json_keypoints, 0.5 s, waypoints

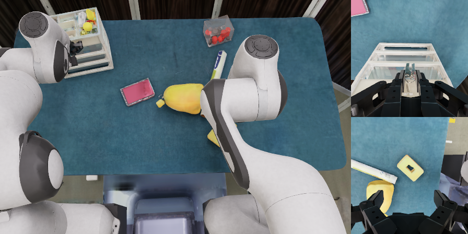R 329 -241 296, 0 -1 -100, -100 -4 1, 85. L 575 304 226, 32 7 -94, -20 98 0, 18. Camera -4 -40 1169, 32 -2 -95, -5 -100 1
{"right": {"points": [329.7, -239.4, 416.0, 381.5, -238.4, 295.7, 276.7, -242.9, 296.3]}, "left": {"points": [536.6, 296.3, 339.6, 571.4, 322.9, 226.3, 579.1, 285.5, 226.3]}}

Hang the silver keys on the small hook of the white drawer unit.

{"left": {"points": [539.2, 295.4, 342.5, 577.5, 312.8, 229.7, 581.4, 293.1, 229.8]}}
